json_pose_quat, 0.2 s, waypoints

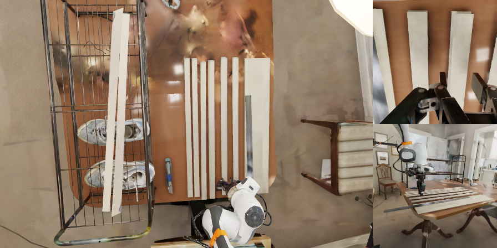R 428 -49 34, 4 1 -100, -1 100 1, 40. Camera 792 244 1122, -9 -9 -99, 0 -100 9
{"arm": {"position": [0.428, -0.049, 0.034], "rotation": [0.021, -0.003, 1.000, 0.005], "gripper": 0.040}}

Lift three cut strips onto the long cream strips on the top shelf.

{"arm": {"position": [0.465, -0.024, 0.029], "rotation": [0.012, -0.011, 1.000, -0.001], "gripper": 0.074}}
